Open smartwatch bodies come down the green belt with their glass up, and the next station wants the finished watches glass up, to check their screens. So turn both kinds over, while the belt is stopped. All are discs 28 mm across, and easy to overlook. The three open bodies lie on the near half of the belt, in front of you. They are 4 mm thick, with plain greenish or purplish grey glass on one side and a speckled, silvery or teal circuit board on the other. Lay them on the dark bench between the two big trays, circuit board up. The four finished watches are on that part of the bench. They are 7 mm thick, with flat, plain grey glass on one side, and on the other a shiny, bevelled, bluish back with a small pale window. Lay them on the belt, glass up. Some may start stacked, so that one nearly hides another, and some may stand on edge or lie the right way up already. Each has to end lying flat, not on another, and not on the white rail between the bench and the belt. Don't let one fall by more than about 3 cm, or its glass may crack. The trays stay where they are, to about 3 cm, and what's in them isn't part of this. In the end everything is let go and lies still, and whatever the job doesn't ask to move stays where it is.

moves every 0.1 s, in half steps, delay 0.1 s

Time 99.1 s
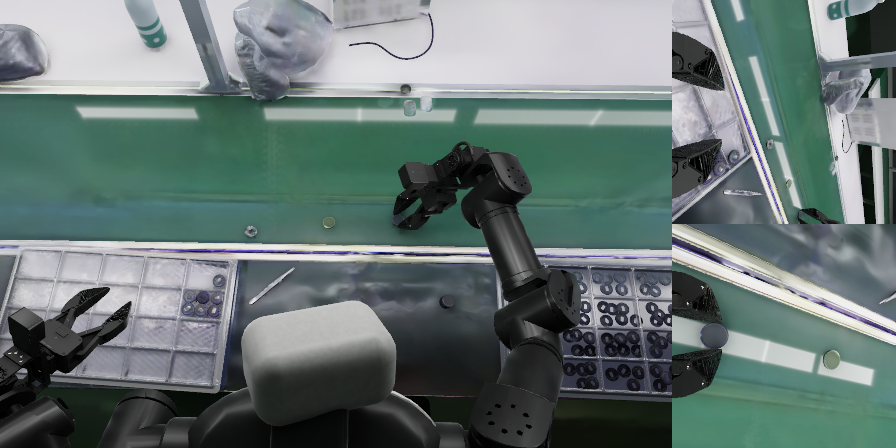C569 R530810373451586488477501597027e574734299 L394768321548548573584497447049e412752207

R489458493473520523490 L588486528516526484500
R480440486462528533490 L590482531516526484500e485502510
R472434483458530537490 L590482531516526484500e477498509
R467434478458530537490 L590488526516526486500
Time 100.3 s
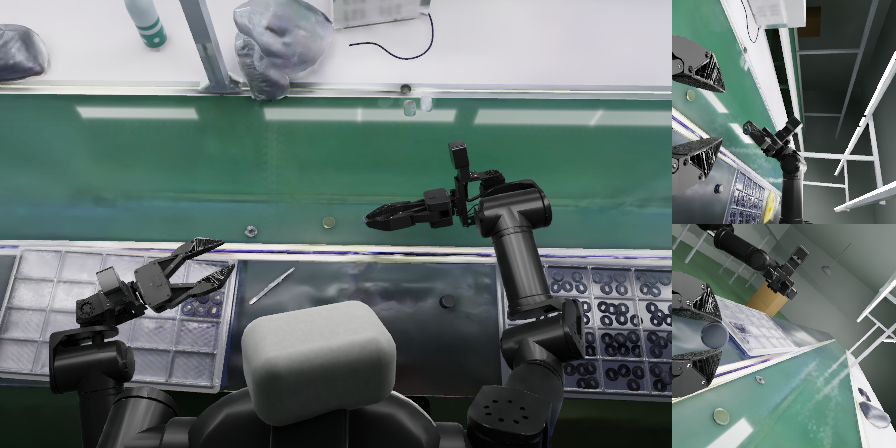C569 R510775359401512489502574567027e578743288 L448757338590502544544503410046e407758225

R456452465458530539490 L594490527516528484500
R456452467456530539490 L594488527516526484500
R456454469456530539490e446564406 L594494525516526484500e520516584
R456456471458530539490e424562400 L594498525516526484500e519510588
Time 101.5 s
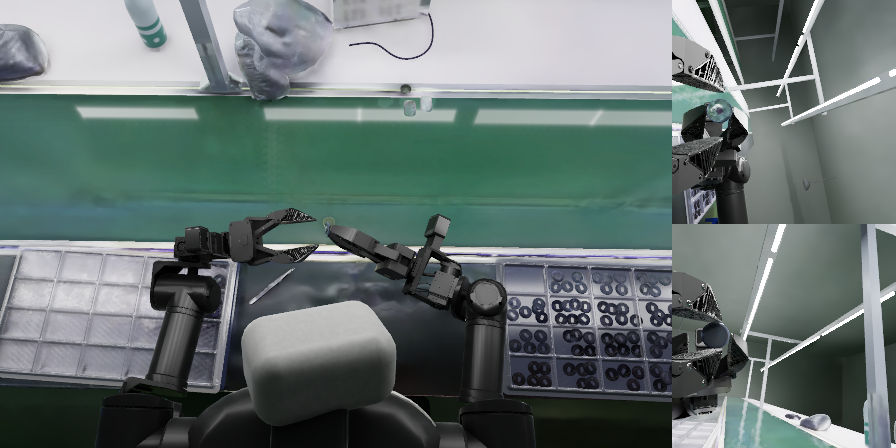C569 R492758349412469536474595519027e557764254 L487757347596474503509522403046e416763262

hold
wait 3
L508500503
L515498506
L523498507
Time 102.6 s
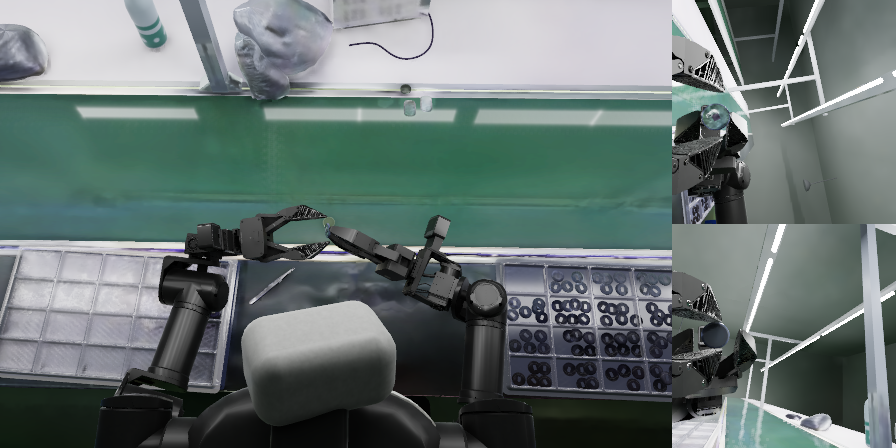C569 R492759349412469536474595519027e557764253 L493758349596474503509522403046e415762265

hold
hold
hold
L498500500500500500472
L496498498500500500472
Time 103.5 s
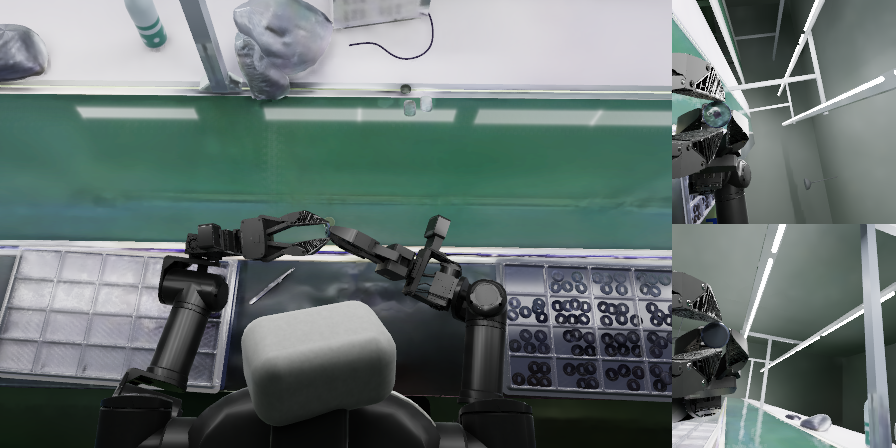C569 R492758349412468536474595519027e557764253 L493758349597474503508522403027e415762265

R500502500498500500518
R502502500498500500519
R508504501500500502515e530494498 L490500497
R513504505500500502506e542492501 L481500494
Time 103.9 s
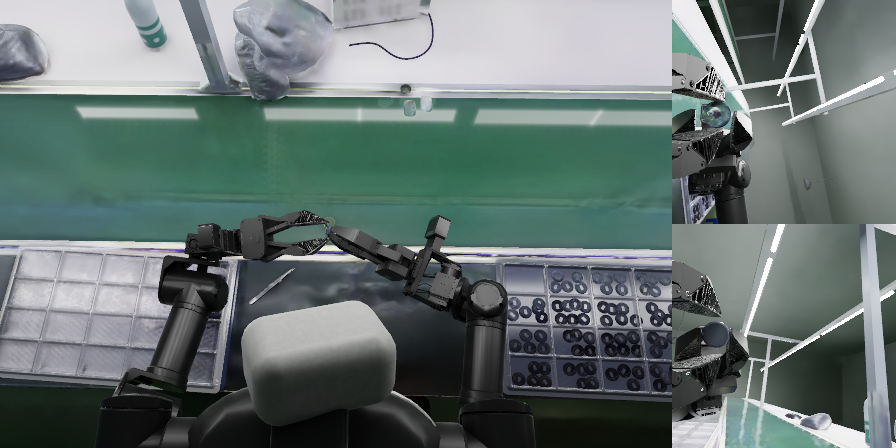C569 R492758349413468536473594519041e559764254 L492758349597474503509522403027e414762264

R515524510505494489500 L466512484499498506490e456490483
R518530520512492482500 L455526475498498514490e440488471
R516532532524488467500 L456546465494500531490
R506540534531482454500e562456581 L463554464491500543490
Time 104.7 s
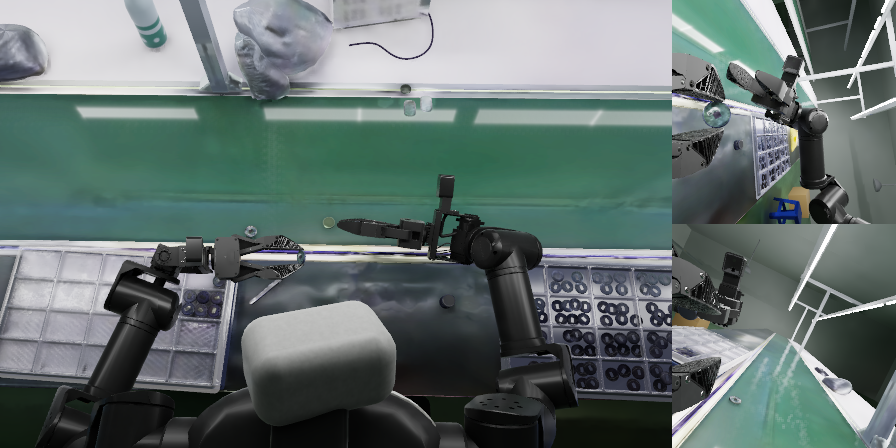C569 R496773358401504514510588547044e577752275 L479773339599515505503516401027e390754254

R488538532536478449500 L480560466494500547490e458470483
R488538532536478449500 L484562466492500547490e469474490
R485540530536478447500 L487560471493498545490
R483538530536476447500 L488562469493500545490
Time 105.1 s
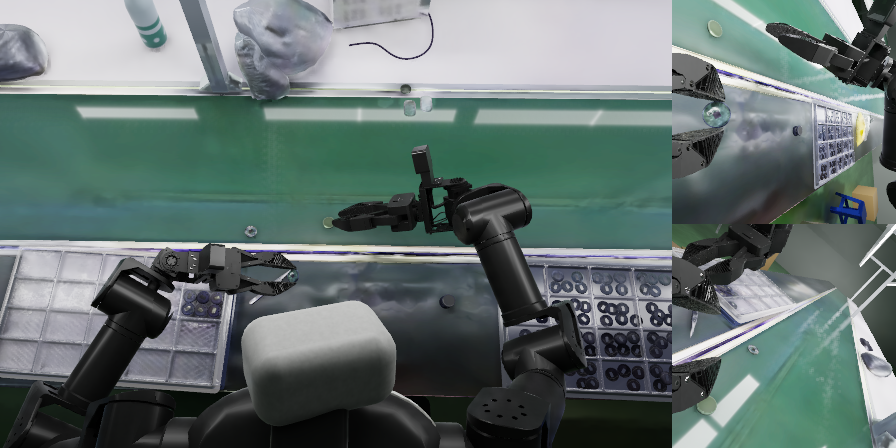C569 R494783365408539504531565569044e579743287 L474787333587548505499511401027e382747252

R483540528536476449500 L492564471491502545490
R483540526536476449500 L495562476493502545490
R484542520536476449500 L500558480493502543490
R484542520536476449500e469484530 L502552484493502541490
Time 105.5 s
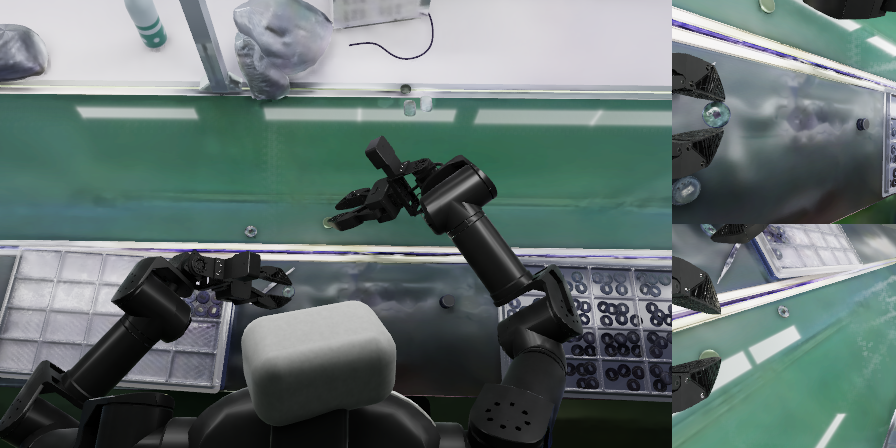C569 R493793371428569505536531588044e576737295 L470801329566575502498504400027e380745257

R487536512529480458500e472492521 L507536489495502529490
R486526504522484467500 L511526493496502519490
R497516504515492478500 L505518495499500510490
R494506501509494489500 L506510499
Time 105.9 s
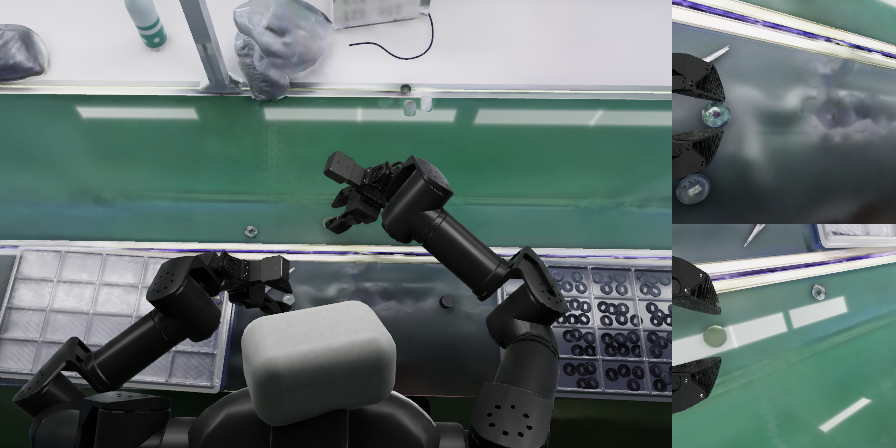C569 R491801373449585512530504595044e571735300 L470809327550586499498500400027e384746265

R500502502505498495500 L502504500
hold
hold
hold
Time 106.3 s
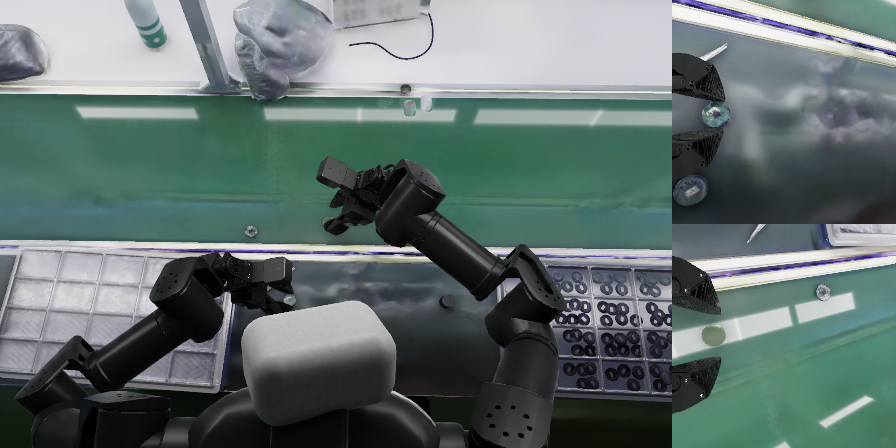C569 R491801373452586514528500596044e571735300 L470810327550587499498500400027e384746266

hold
R498514500 L502502500500500500519
R498526500 L500500500498500500519
R498540498 L500500500498500500516
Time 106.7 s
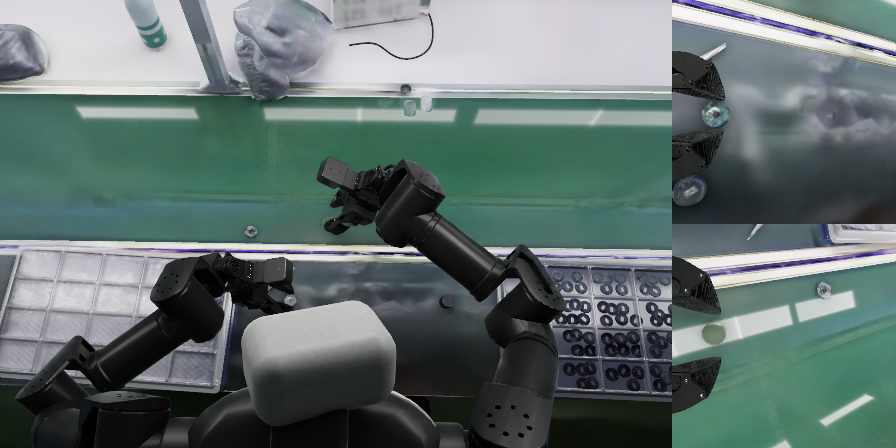C569 R491803373452586515529499596044e570735300 L471810327550587499498500400034e384747266

R498544498 L500500502500500500507
R498534496
R500520496
R498506500
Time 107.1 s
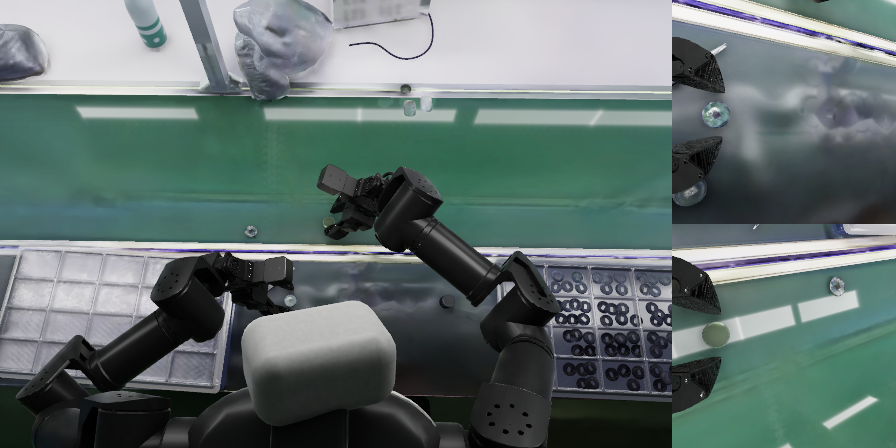C569 R491809373452587515529500596044e569737299 L471810327550587499498500400045e385747266

hold
hold
hold
R496502500500498500473 L500492500501500494500
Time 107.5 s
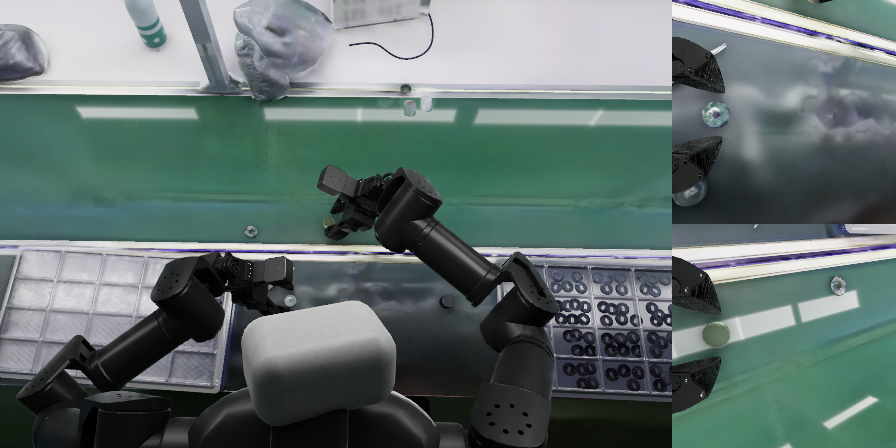C569 R491810373452587515529500596044e569737299 L471810327550587499498500400045e384747266

R494502501500500500472 L500484500503500488500
R496500500500500500479 L495468507504500479500
R498500500498500500491 L495452511505500471500
R500490498493504509491 L490446517506498469500
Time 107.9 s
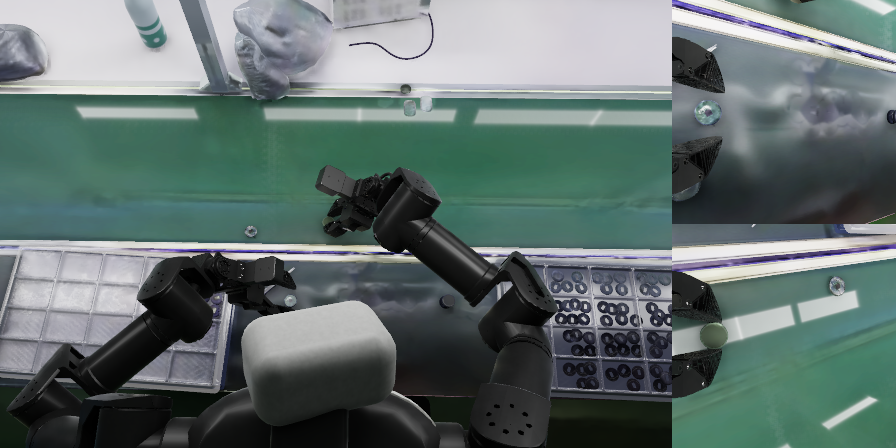C569 R490810373452587515528500596027e569737299 L473804327560580499496502400045e382746262

R500482498488506516490 L488448520506498469500
R507460493478514531490 L490448521506498469500
R509442489469520546490 L491450523506498469500
R516436486468524550490 L493450523506498469500
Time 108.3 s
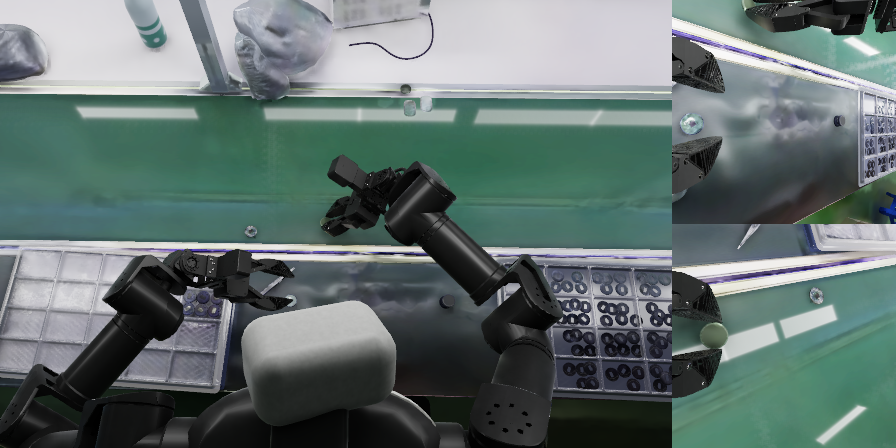C569 R489804371438578507533517593027e571738297 L473793330578563502496508400045e379744255

R516436480466524550490 L497450523504498469500
R515436474464522551490 L499448522504500467500
R517438476464524551490 L499448524506500467500e529526490
R519440474464524551490 L499450526506498467500e534530494
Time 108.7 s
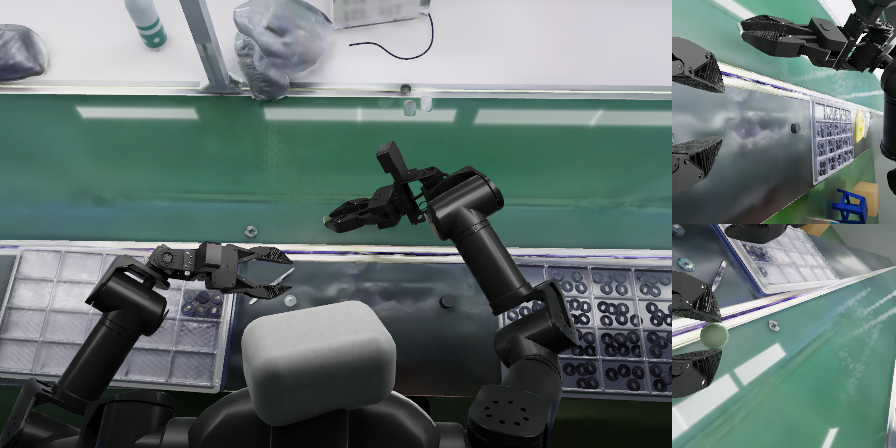C569 R491790366414552502533552578027e576742290 L473781334590543503498512401045e381747252

R519440470464524553490 L503448526504498465500
R516440468464524553490e493546438 L505450526504500467500
R514442466466522550490e482550434 L507448527506500467500
R510438467466522552490 L512448529506500467500
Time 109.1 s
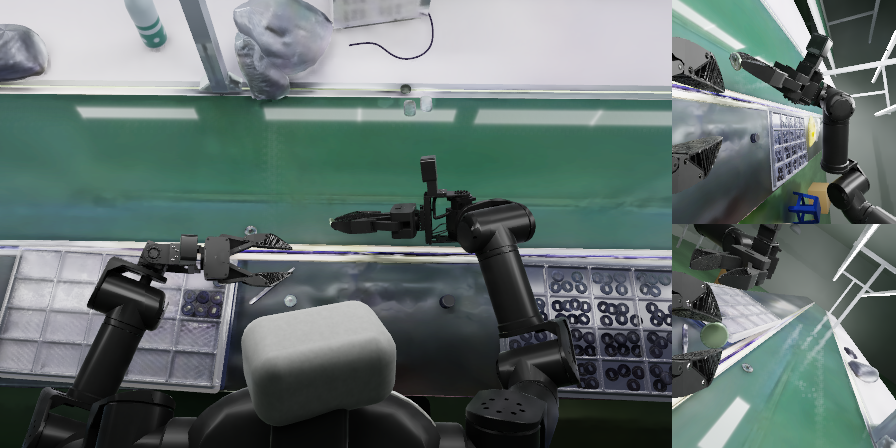C569 R494777359402518508519580556027e576750279 L474770338598519504501516401045e388752253

R510440469464524553490 L514450531506500467500
R506442465464524553490 L524454529506500467500
R502444466466524552490 L531458526506500467500
R495458474471520544490 L541470523504500467500
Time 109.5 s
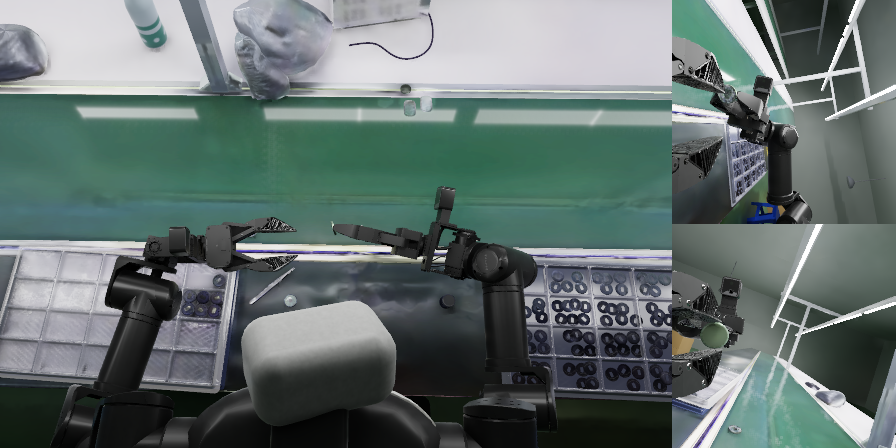C569 R494764352404485523493594532027e569759265 L478760344600495504505520402045e398758257

R488472483476516535490e465520440 L547480523504500467500
R491484493485510522490e497508460 L550494516503502475500
R491502489489504511490 L548502512502502486500
R496502497497502504490 L535506508501500494500
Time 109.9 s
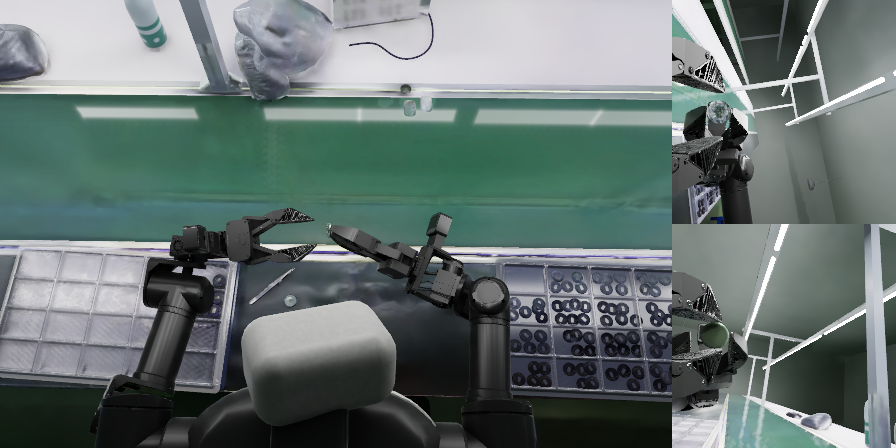C569 R492759349412469535475595520027e562763254 L487757348597475503509522403045e411762262

Re524494497 L527506505
Re534492500 L517504504
R498504496 L510500503e487494510
R496502498 Le485494506
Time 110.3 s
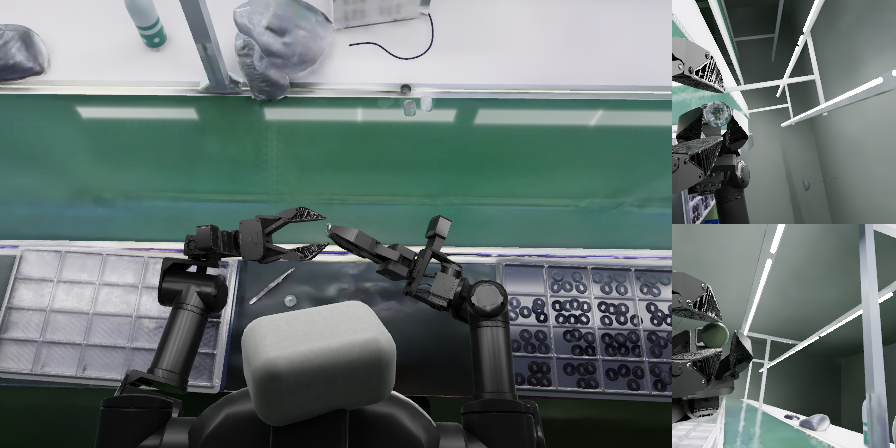C569 R492759349412468536474595519027e565763253 L492757349596473503509522403045e415762264

R500500500 L500504498
hold
hold
hold
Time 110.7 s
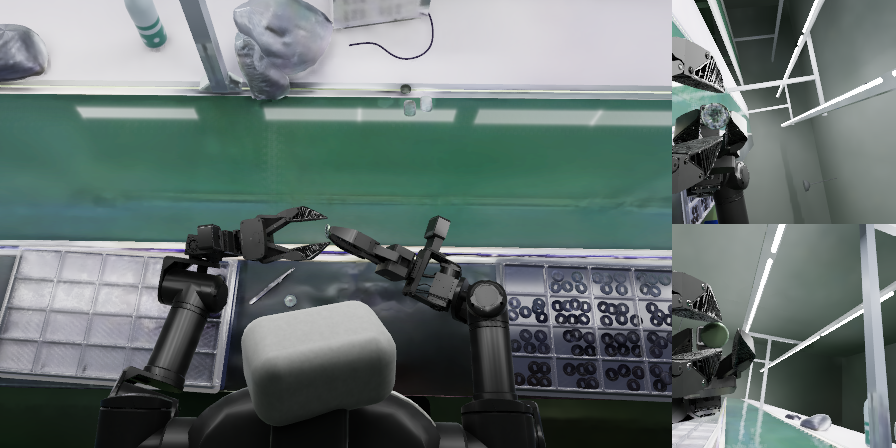C569 R492759349412468536474595519027e565763253 L493758349596474503509522403045e413762265

hold
hold
L500502498500500500473
L500504498500500500473
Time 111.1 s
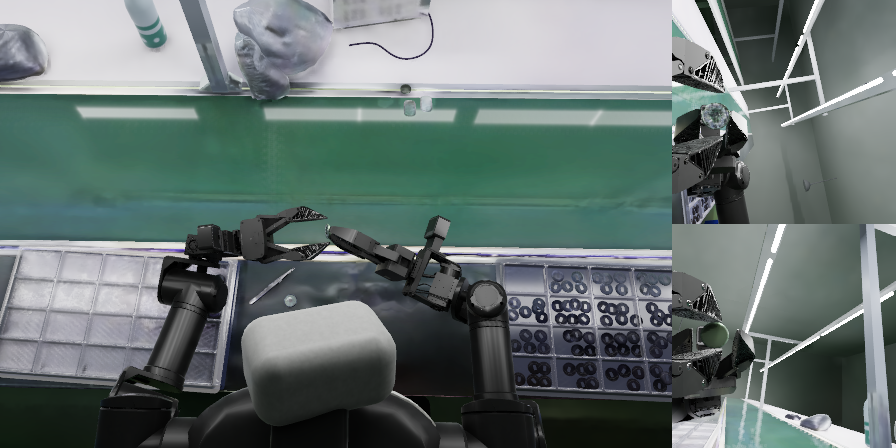C569 R492759349412468536474595519027e565763253 L493758349596474503509522403040e413762265

L500504498500500500478
L500504500498500500491
L500502500498500500491
L500502500498500500491
hold
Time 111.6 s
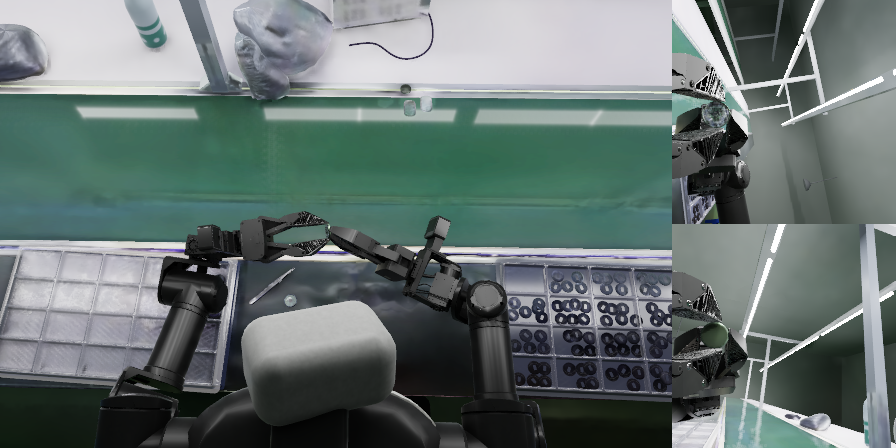C569 R492759349412468536474595519027e565763253 L493758348596474503509522403027e413762265

hold
R500498500500500500519
R500498500500500500518
R512502501500500500515 L490500497
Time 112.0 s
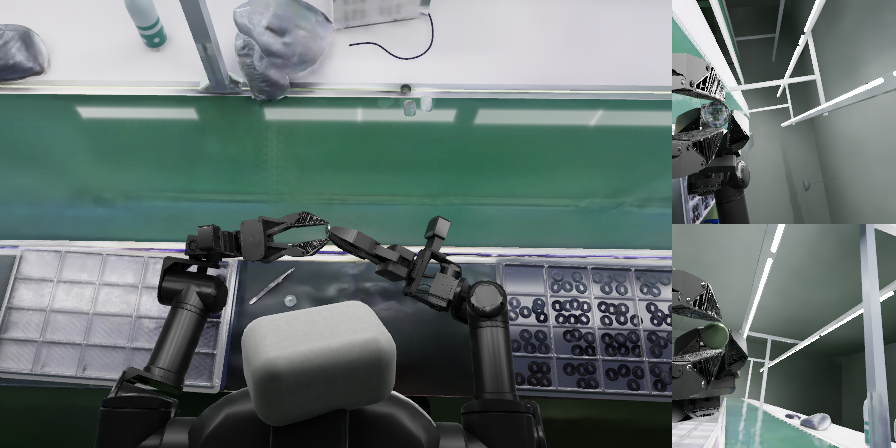C569 R492759349412468536474595519034e566763253 L493758348596474503509521403027e413762265

R524508501500500500506e533490504 L483498496
R550520498503500490500e557482503 L469510490501500508490
R565530490506496479500 L460524483500500514490e449488482
R575534485514494462500 L463544478496498531490e432480474
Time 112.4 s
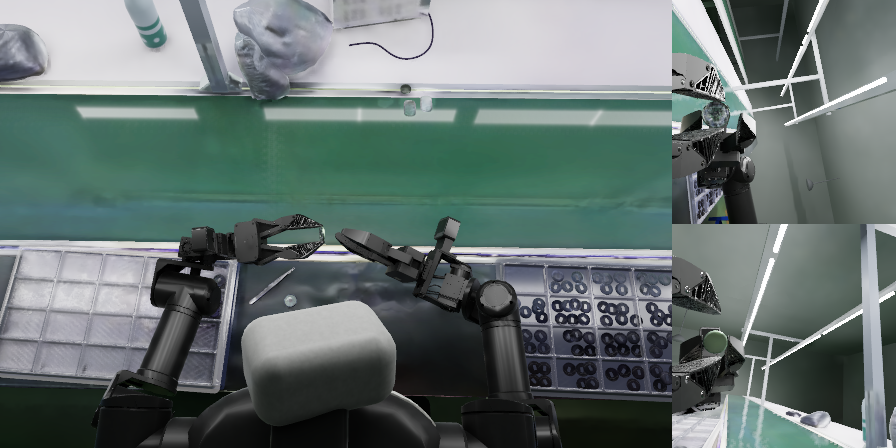C569 R498761348411471535477595520044e573760253 L488760347597477504508521403027e409761263

R579532485518494448500 L475556475493500541490
R580528480521492443500 L483554474495500545490
R580534476521492441500 L485556478494500547490
R577538473521492441500 L489556477493500545490
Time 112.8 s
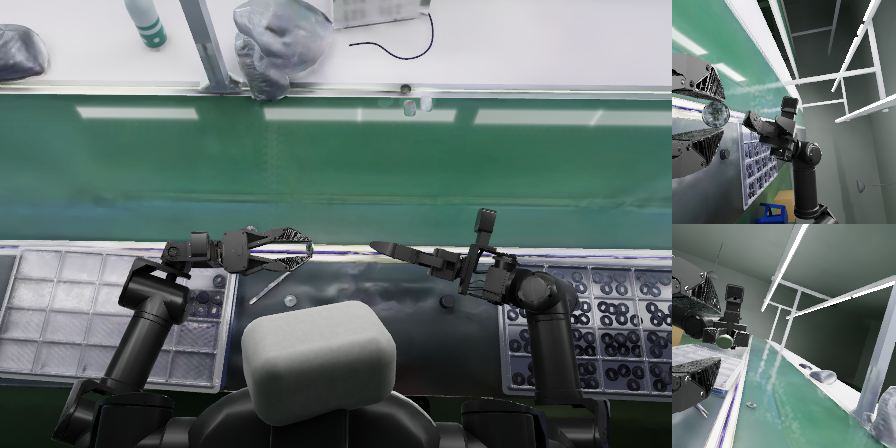C569 R514768344404501528510594532044e589752252 L483772343600507506504517402027e396756258

R577538473521490441500 L493556477493502545490
R575538473521490441500 L497558476494502547490
R575536473521492443500 L498556480493502545490
R575542471521492443500 L502554484495502545490
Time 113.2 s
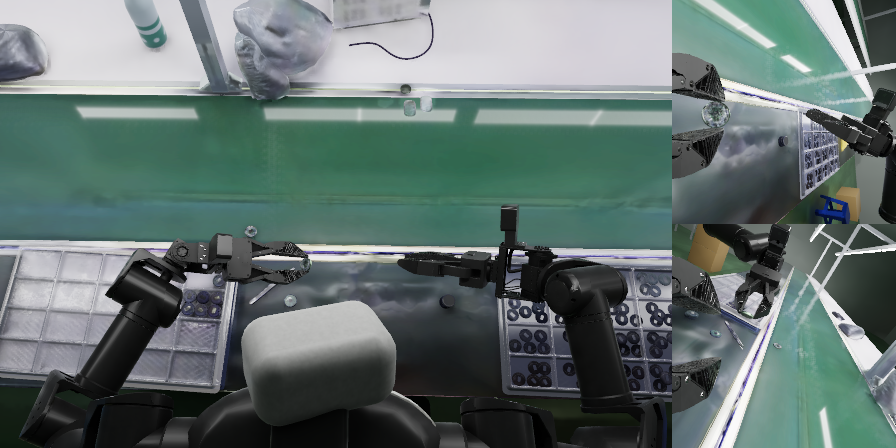C569 R530776338410537524545576547044e602740247 L481786339591541505500511401027e387750258

R575544469521490441500 L502556486495500545490
R571544469519490441500e530456462 L506552485493502545490e512500535
R569546470519490443500e521462459 L506554485493502545490e524506546
R563550470519490443500 L513544488495502541490
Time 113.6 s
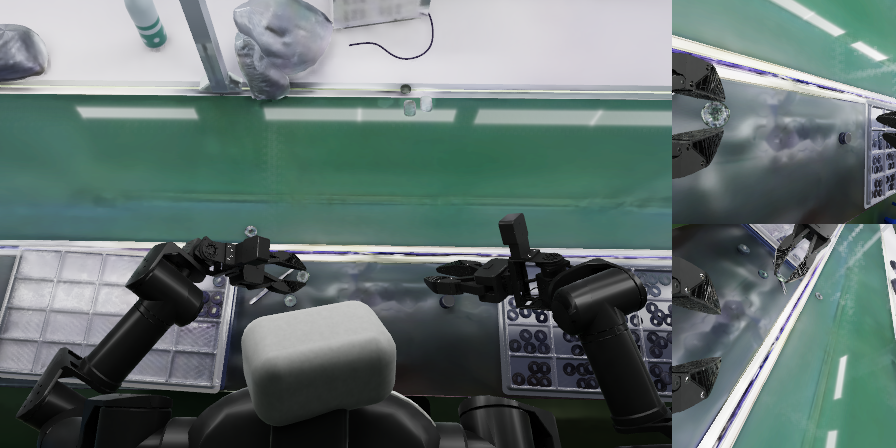C569 R545786333432568527567544560044e610730240 L478800337571570503499505400027e386749264

R559552471519490443500 L511542489493502539490
R540546477517492454500 L513530494495502529490
R524542481514494462500 L514520496498504518490
R509528489507494477500 L506514497497502508490
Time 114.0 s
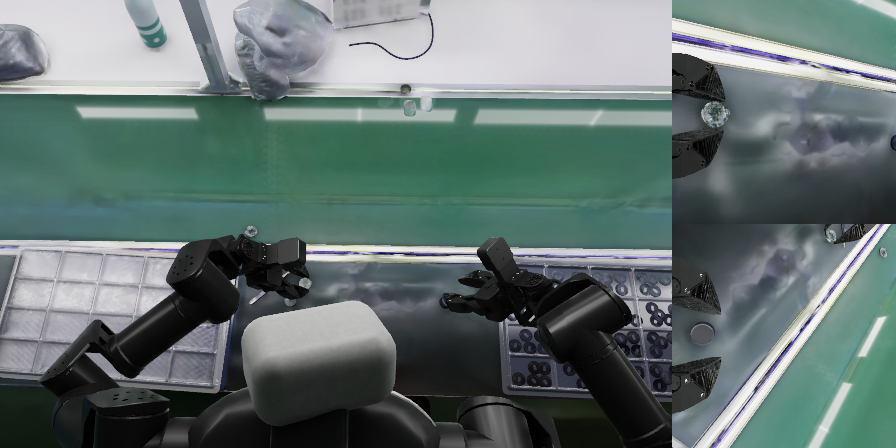C569 R556795329459584535574508567044e613724235 L479809336552586500498501400027e392749274

R501518492503496488500 L506506499
R504506502503500494500
hold
hold
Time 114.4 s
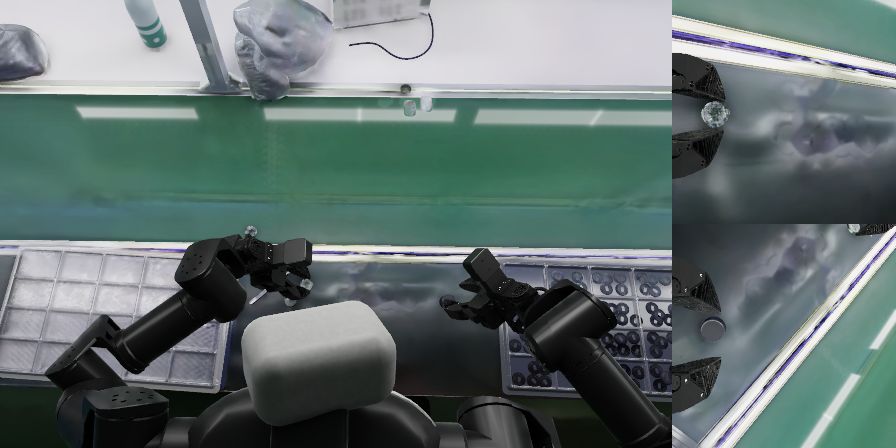C569 R557799327465587536572500569044e613724234 L480810336550587499498500400027e393749276

hold
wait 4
R496502497 L500502498500500500519
R491504493 L500502498500500500519
R493516491 L500500498500500500516
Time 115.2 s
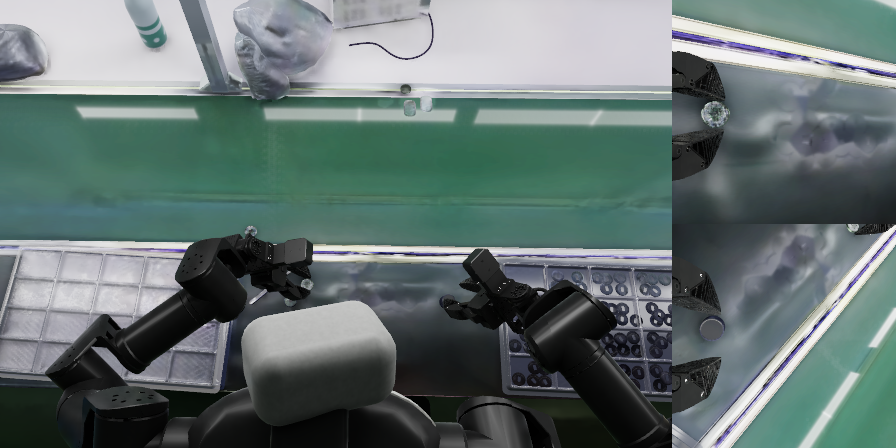C569 R557799327466586537573499569044e613724234 L480810336550587499498500400034e393749276

R497528492 L498500500500500500507
R499534492 L500498502
R499534494
R500528496
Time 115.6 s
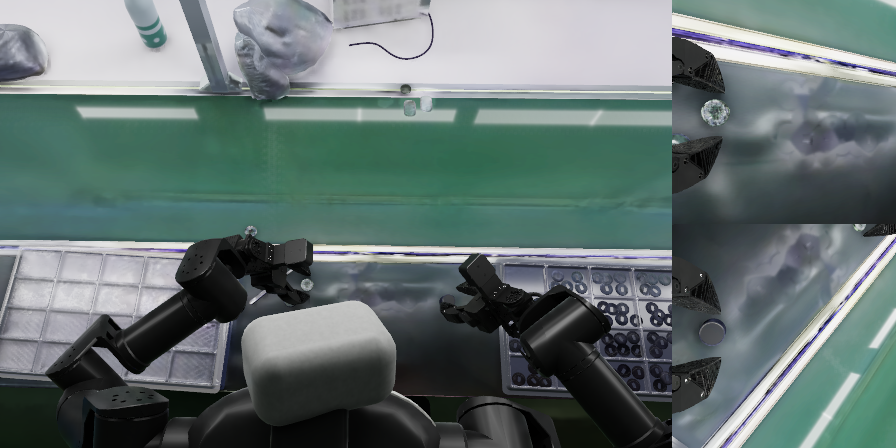C569 R556803326466586537573499569044e613725233 L480810335550587498498500400045e393749276

R500524498
R500514502
R500508500
hold
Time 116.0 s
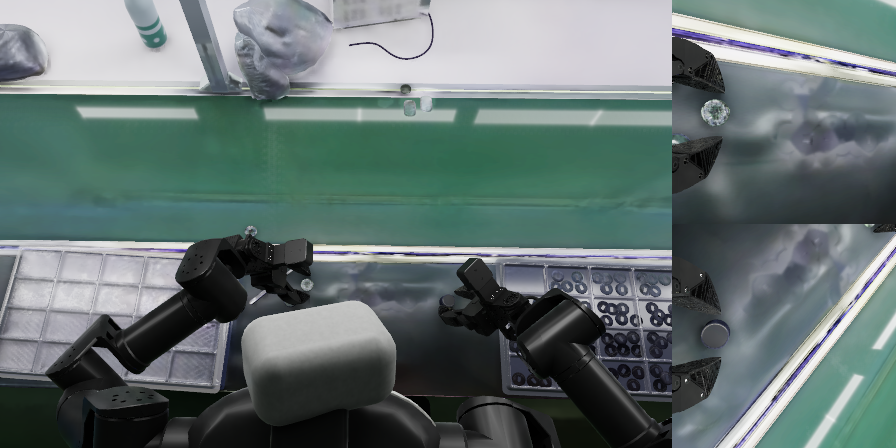C569 R556807326466587536573500569044e612725233 L480810335550587498498500400045e393749276

hold
hold
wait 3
R500500500500500500472
R500500500500500500472
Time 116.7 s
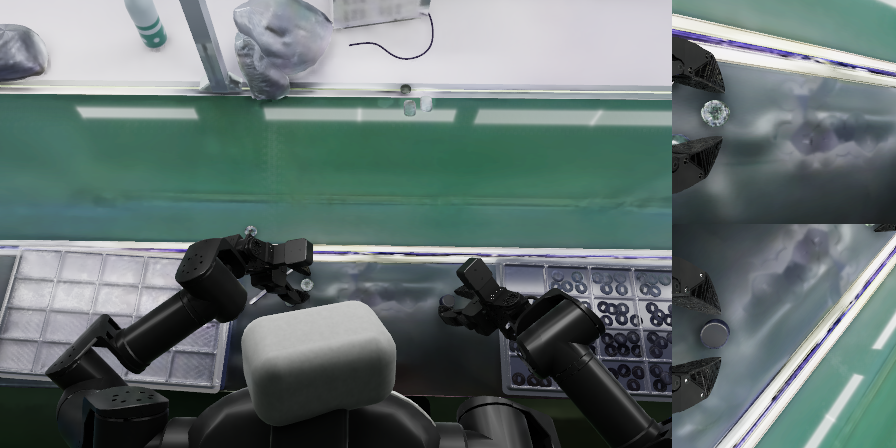C569 R556808326466587536573500569041e612726233 L480810335550587499498500400045e393749276

R500500500500500500479
R500500500500500500490
R502492498500500500490
R504484498500500500490
